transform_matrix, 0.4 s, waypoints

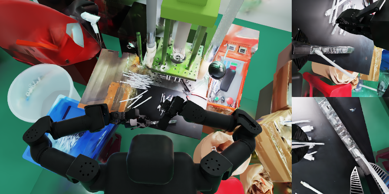R 375 -89 25, 27 14 -95, 46 85 25, 6. L 292 12 23, 4 -76 -64, -100 -6 0, 17. Camera 2 2 1146, 37 2 -93, 0 -100 -2
right matrix: -0.847 0.459 0.268 0.375 0.506 0.851 0.140 -0.089 -0.164 0.255 -0.953 0.025; gripper: 0.006
left matrix: 0.034 -0.998 0.045 0.292 -0.644 -0.056 -0.763 0.012 0.765 -0.003 -0.645 0.023; gripper: 0.017

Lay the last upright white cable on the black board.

right matrix: -0.820 0.547 0.168 0.363 0.570 0.756 0.322 -0.089 0.049 0.360 -0.932 0.056; gripper: 0.029
left matrix: 0.034 -0.998 0.046 0.292 -0.644 -0.057 -0.763 0.012 0.764 -0.004 -0.645 0.023; gripper: 0.000
